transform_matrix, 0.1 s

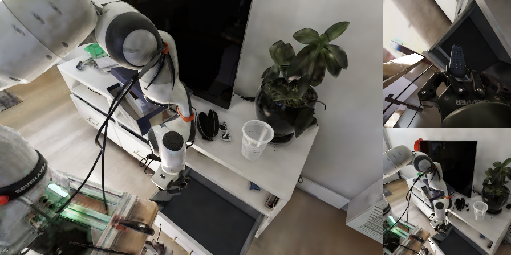R 242 -278 381, -1 5 -100, 47 -88 -5, 52. Camera -113 -480 1203, 65 22 -72, 32 -95 0
matrix: 0.881 0.473 -0.009 0.242 0.473 -0.879 0.054 -0.278 0.017 -0.052 -0.999 0.381; gripper: 0.052

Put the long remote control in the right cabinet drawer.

matrix: 0.826 0.561 -0.058 0.247 0.563 -0.826 0.028 -0.288 -0.033 -0.056 -0.998 0.334; gripper: 0.012
